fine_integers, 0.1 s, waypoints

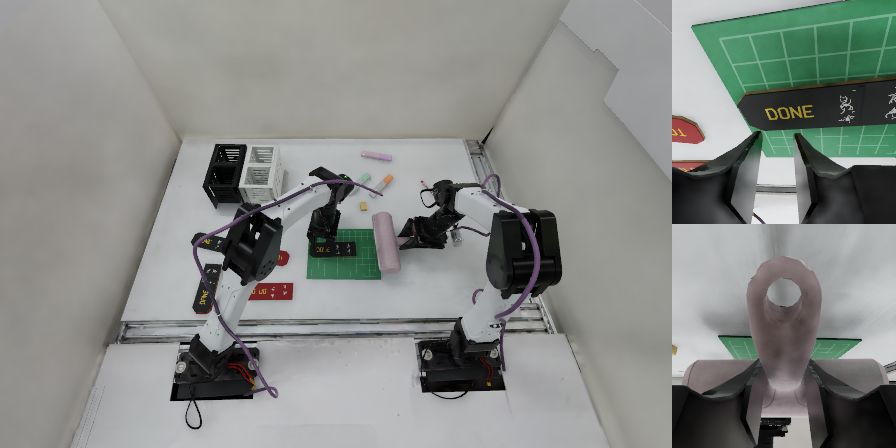R 306 -206 53, -1 34 -94, -100 -2 0, 29. L 316 43 37, -1 9 -100, -24 -97 -9, 25. Camera -110 19 852, 52 -3 -85, -4 -100 0
30627,-20564,5281,-20514,20160,3649,2941,31572,4287,3746,-30313,3642,297,2470

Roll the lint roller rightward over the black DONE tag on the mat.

30717,-18566,5281,-20425,20317,3610,0,31435,5694,5746,-29663,-5503,-62,2394
